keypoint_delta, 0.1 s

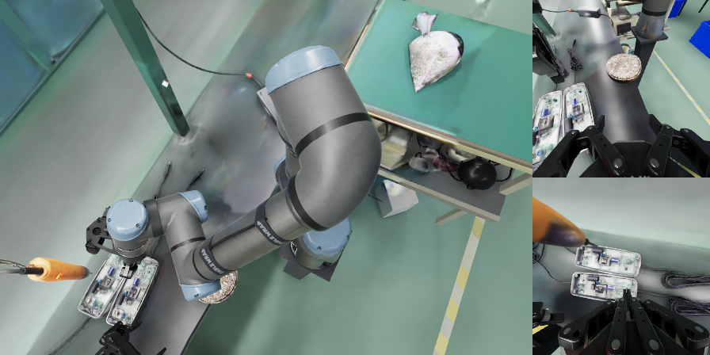R -340 986 109, -24 96 -15, 20 20 96, 4. L -282 989 -75, 39 82 42, 73 0 -68, 87. Camera 1073, 0 95 33, 100 0 0

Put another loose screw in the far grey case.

R479510506496499504494497495 L500500500500500500500501500
